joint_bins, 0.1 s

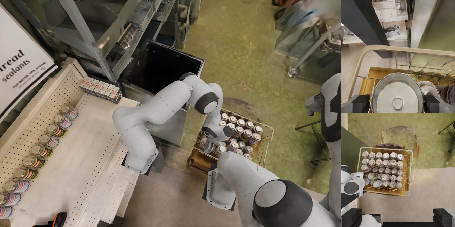R joints -11 -36 -18 -139 -11 104 23, 311 -454 429, 0 0 -100, -1 -100 0, 78. L joints -35 67 -16 -111 55 152 -142, 241 -119 -186, -7 26 -96, 100 0 -7, 59. Camera -137 25 1029, 37 14 -92, 36 -93 0

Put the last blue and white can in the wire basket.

128 128 128 128 128 128 128 255 128 128 128 128 128 127 128 188
